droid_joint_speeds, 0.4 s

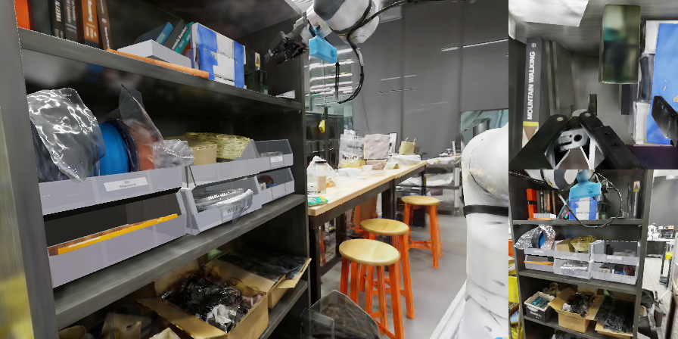R joints 19 -36 -22 -130 9 165 -23, 570 -62 892, 93 13 -35, -14 99 0, 56. Camera -25 541 624, 76 -64 -11, -65 -76 -5

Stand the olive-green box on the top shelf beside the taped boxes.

[0.05, -0.01, -0.04, 0.00, -0.02, 0.01, 0.00, 0.36]
